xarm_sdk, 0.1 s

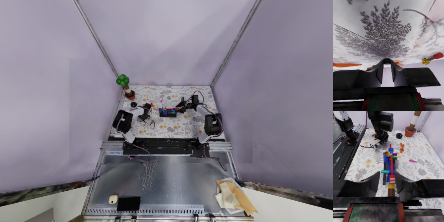R 320 -102 159, 2 98 -19, 100 -1 6, 50. L 308 281 20, 17 28 -95, -83 56 2, 21. Camera -175 -4 972, 50 0 -87, 1 -100 0
right.set_servo_cartesian([320.3, -101.5, 159.3, 163.7, -78.6, 105.6])
right.set_gripper_position(482)
left.set_servo_cartesian([307.9, 281.2, 19.5, 178.9, 18.9, -124.7])
left.set_gripper_position(206)

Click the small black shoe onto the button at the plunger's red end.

right.set_servo_cartesian([321.7, -103.0, 158.3, 170.1, -73.7, 98.4])
right.set_gripper_position(266)
left.set_servo_cartesian([301.5, 269.9, 43.4, 179.7, 12.4, -123.1])
left.set_gripper_position(0)
